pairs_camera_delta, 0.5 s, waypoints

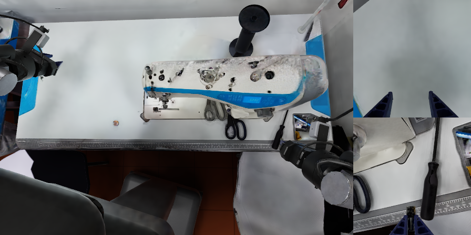R 345 80 723, -7 -33 94, 95 25 16, 9. L -437 -212 815, 17 -39 91, 84 54 8, 40. Camera 843, -8 -16 -98

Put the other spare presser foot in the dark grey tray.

R: position x=+84 y=-40 z=+34 rotation rx=-0.5 ry=+5.2 rz=+7.4 grip=-9 | L: position x=+0 y=+0 z=+0 rotation rx=+0.0 ry=+0.0 rz=-0.1 grip=-1
